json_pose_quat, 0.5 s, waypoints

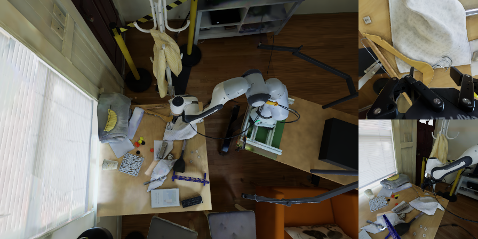R 638 283 157, 3 4 -100, 1 100 4, 76. Camera 494 621 1552, 8 -23 -97, -94 -34 0
{"arm": {"position": [0.638, 0.283, 0.157], "rotation": [0.016, 0.007, 1.000, 0.022], "gripper": 0.076}}

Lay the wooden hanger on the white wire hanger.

{"arm": {"position": [0.638, 0.285, 0.159], "rotation": [0.016, 0.002, 1.000, 0.025], "gripper": 0.075}}
